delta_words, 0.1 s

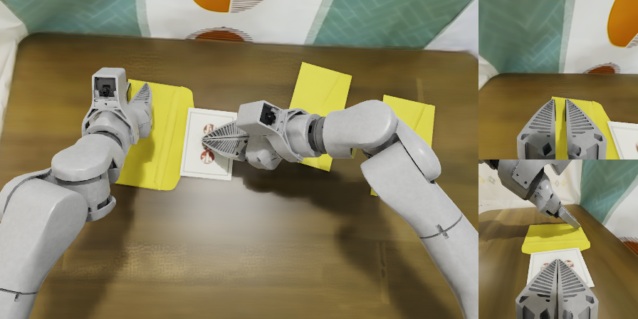R -26 743 254, -73 66 18, 23 0 97, 0. L -175 740 361, 1 69 73, 100 0 -1, 25. Base. Camera 762, 4 96 28, 100 -4 0

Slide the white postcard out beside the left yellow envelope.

R right 8 down 1 away 2 tipaway 0 L down 5 near 2 tipnear 1 open 1 B500500500
